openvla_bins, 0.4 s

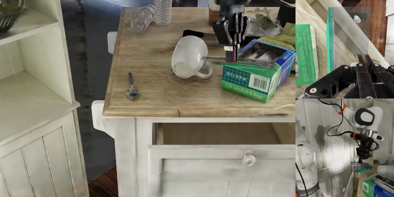R 191 -96 763, 7 96 29, -66 26 -70, 8. Camera 485, 0 -83 -55

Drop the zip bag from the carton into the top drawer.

110 156 121 114 79 100 0
